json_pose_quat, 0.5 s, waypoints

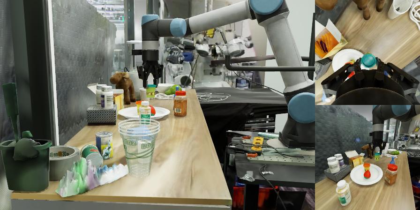R 649 -80 117, -1 0 -100, -71 -70 0, 48. Camera 521 1357 307, 7 -98 -19, -100 -7 0
{"arm": {"position": [0.649, -0.080, 0.117], "rotation": [0.001, 0.923, -0.385, -0.003], "gripper": 0.048}}

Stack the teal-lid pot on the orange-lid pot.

{"arm": {"position": [0.676, 0.029, 0.138], "rotation": [0.001, 0.923, -0.385, -0.001], "gripper": 0.008}}
